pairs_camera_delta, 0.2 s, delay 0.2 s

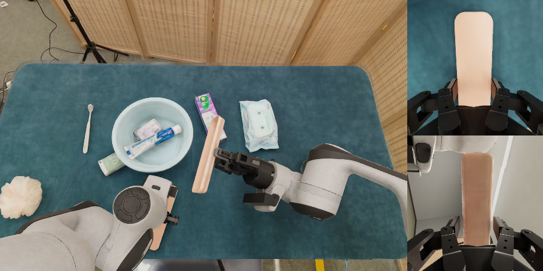R 28 49 631, -87 -38 -32, 42 -23 -88, 48. L -135 247 798, 0 35 94, 96 27 -10, 48. Camera 862, 1 -36 -93

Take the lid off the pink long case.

R: position x=+0 y=+0 z=+0 rotation rx=+0.0 ry=+0.0 rz=+0.0 grip=-40 | L: position x=+0 y=+0 z=+14 rotation rx=-1.0 ry=-1.2 rz=-1.5 grip=-40
